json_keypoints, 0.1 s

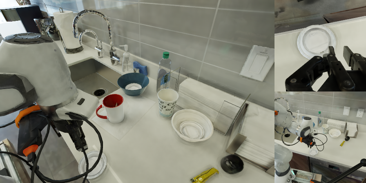R 283 -148 83, 0 1 -100, 27 96 1, 24. Camera 221 -464 497, 57 54 -62, 66 -75 -4
{"arm": {"points": [283.6, -148.5, 203.4, 277.5, -169.1, 83.2, 289.4, -126.6, 83.5]}}

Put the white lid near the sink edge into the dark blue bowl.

{"arm": {"points": [285.1, -150.4, 202.4, 279.8, -171.4, 82.4, 291.4, -129.1, 82.5]}}
